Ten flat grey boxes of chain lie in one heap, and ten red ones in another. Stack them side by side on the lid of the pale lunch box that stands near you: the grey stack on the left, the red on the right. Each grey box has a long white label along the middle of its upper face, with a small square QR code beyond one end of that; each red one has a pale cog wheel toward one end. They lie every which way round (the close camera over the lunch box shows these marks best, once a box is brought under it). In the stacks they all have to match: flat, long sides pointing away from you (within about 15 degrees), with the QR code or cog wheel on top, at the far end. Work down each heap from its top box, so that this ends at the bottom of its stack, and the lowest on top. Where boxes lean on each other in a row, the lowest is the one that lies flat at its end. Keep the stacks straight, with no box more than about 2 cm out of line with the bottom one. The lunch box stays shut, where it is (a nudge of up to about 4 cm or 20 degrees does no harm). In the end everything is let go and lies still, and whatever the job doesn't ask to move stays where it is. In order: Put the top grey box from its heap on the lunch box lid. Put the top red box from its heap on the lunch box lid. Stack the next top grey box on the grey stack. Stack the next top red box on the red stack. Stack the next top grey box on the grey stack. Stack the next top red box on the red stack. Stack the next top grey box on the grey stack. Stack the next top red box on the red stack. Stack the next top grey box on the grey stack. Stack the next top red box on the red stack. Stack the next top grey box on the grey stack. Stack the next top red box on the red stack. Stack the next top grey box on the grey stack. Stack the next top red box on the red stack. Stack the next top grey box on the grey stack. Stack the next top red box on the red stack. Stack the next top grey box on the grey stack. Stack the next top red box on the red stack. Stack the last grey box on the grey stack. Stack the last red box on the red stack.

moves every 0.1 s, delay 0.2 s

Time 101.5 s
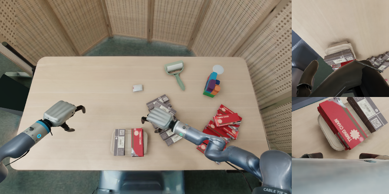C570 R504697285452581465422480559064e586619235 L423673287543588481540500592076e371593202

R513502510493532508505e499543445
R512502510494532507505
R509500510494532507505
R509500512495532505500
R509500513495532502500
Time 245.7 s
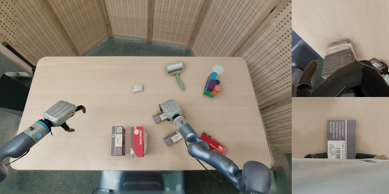C570 R525722306470594484452500588045e579634230 L423673287543588481540500592077e371592202

R501479502
R501492502
hold
hold
hold
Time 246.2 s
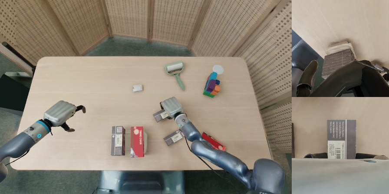C570 R525714307470594484453500588045e584627233 L423673287543588481540500592077e371592202

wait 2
R500488500499499499490
R499478500498498499490
R495460500497494498490
R492450497496491497490
R483442493496487497490
R477442488496483496490
R467446482497480496490
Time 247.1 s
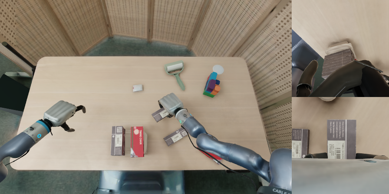C570 R522697304474593475444507583045e586609240 L423673287543588481540500592077e371592202

R462452479498479497490
R455462473499478498490
R452468471500477499490e482473507
R448477467501475502490
R446483467503474504490
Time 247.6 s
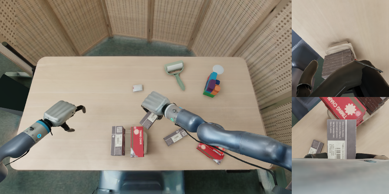C570 R504674292490593464419514558045e580584246 L423673287543588481540500592077e371592202

R445496464502473505490
R444503464501472506490
R448515466500476506490
R452525468499480506490
R469531477498488504490
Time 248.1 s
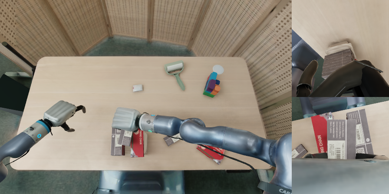C570 R477669275501594467401505514045e574592250 L423673287543588481540500592077e371592202

R484531487497494503490
R494524496498498502490e495533493
R497517497
R499511498
R499508499
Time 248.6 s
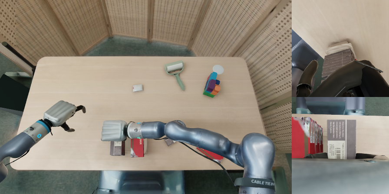C570 R466682268501594466400500497045e567612250 L423673287543588481540500592077e371592202

R499504499
hold
hold
hold
R500501500500500500522
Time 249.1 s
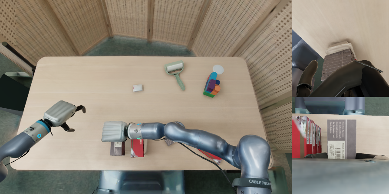C570 R466685268501594466400500498045e567615249 L423673287543588481540500592077e371592202

R500500500500500500522
R500500500500500500511
R500500500500500500505
hold
hold
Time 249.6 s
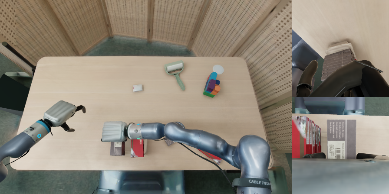C570 R466685267501594466400500498054e567614249 L423673287543588481540500592077e371592202

R500489500
R500477500
R516469503500502499500
R532468504499504498500
R549483506497509496500
R558496506496514495500
R563505504493521495508
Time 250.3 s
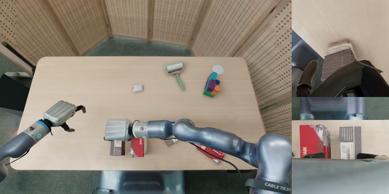C570 R474673268500593463400501502054e574603249 L423673287543588481540500592077e371592202

R562508504491525495508
R563512503489529494510
R562512503489532495508
R562513502490533496510
R562515501490533497508
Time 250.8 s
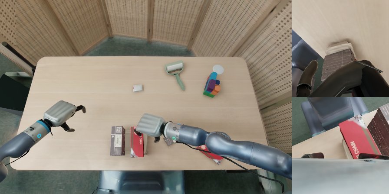C570 R504677269490586450410514542061e591591239 L423673287543588481540500592077e371592202

R562516499491533497510
R562517498493534497508e512490480
R560518496495534497509
R559518497497533495507
R557519495497535495505
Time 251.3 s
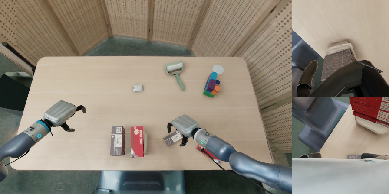C570 R534685270462579451450527583071e600584228 L423673287543588481540500592077e371592202

R556520494498535494500
R553521493498535494500
R551522493498535493500
R550523493498532491500
R550524493498530491500
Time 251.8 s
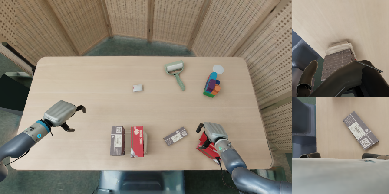C570 R564695269447582479512532594073e603590224 L423673287543588481540500592077e371592202

R547523493498524492500
R543523493498519493500e496517504
R531520494498513496500e496513503
R520517495498507497500
R508509498500503499500
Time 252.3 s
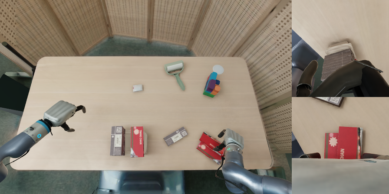C570 R588707266454589498555530578073e601602226 L423673287543588481540500592078e371592202

R502503498
hold
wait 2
R494508503
R488517506
R487521505
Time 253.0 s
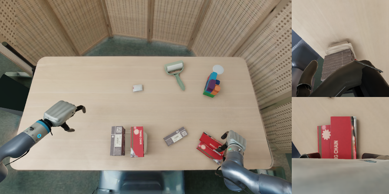C570 R591710266456590500559529575073e600605226 L423673287543588481540500592078e371592202

R491521502
R495517500499500500490
R496512499499500500490
R498506499500500500460
R499502500500500500460
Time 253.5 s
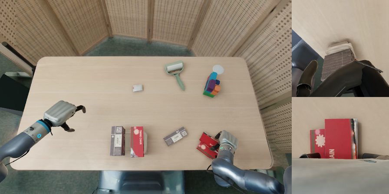C570 R588719267456590500560529575072e597613228 L423673287543588481540500592078e371592202

R501500500500500500477
R501500500500500500477
R501500500500500500477
R501494501
R502488501
R503477502
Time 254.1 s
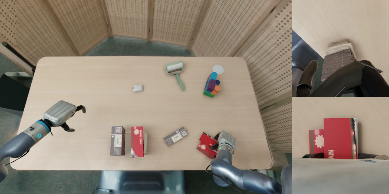C570 R587720267456590500559530575056e596614228 L423673287543588481540500592078e371592202

R503470503
R503479504
R503492503
hold
hold
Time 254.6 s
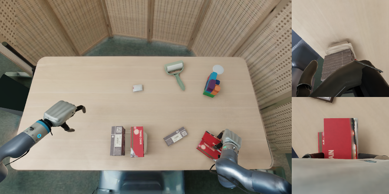C570 R588711267456590500560529575056e598607229 L423673287543588481540500592078e371592202

hold
R491492501499499501490
R482486501499497502490
R472481504499494503490
R467480503497492504490
R462480504497488506490
R462480504497485506490
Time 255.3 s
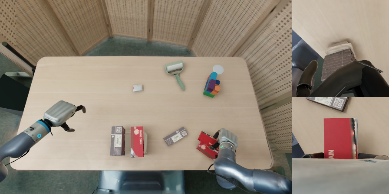C570 R579706267453588494554534577056e597602231 L423673287543588481540500592078e371592202

R462480503496480506490
R461480504496477507490
R461481504497475506490
R462481503498474505490
R460481503500472505490
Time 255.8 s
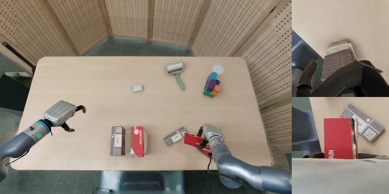C570 R559696267450581470521545587056e595591234 L423673287543588481540500592078e371592202

R460482503501471504490
R460483502503470503490
R460483502506469503490
R460483501508467504490
R459484501510466505490
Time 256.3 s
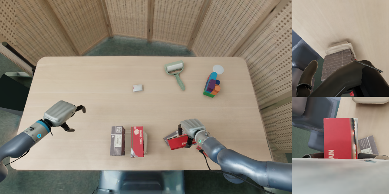C570 R539688267468580449471543585056e593581236 L423673287543588481540500592078e371592202

R460485501512466507490
R461487500512465508490
R461489498511464509490
R460489499511463511490
R460490499509466512490
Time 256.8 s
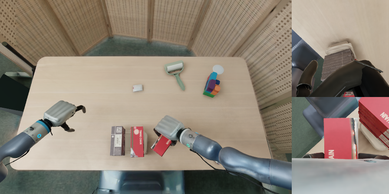C570 R518679268492588453420522555056e595585234 L423673287543588481540500592078e371592202

R459492497507469511490
R457494497505476510490
R454495497503481509490e477534518
R464506498502488506490
R473517498501493503490
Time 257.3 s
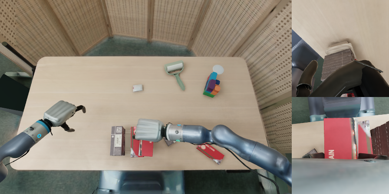C570 R497675267498594465400500507055e593602236 L423673287543588481540500592078e371592202

R486518498
R494515498
R499511499
R500508499
R499504499
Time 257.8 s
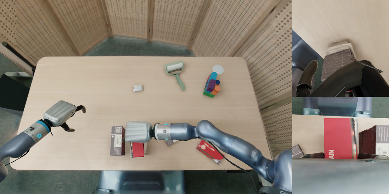C570 R488681267497594466400496497055e586612240 L423673287543588481540500592078e371592202

R500502499
hold
hold
R500501499499500500518
R500500499499500500518
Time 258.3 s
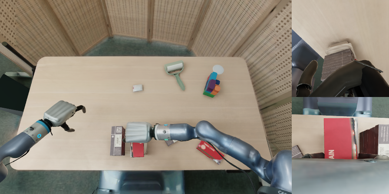C570 R488683267497594466400496497055e586614240 L423673287543588481540500592078e371592202

R499500500500500500513
R499500500500500500505
hold
hold
R500489500
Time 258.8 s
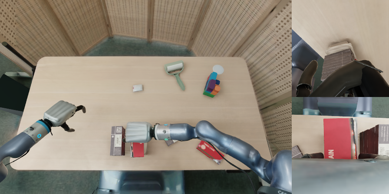C570 R489683267497594466400496498061e586613239 L423673287543588481540500592078e371592202

R500479500
R519475505501503500500
R537477509501506500500
R556492513500515499506
R564503514500522498506
R567515513499527498507
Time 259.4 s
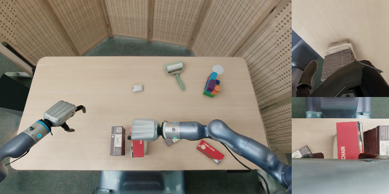C570 R497674268494594466400495504061e593607234 L423673287543588481540500592078e371592202

R564520513499529499506
R560529510498529499507
R557535509499529499506
R547544506499530499505
R539551505498530500500
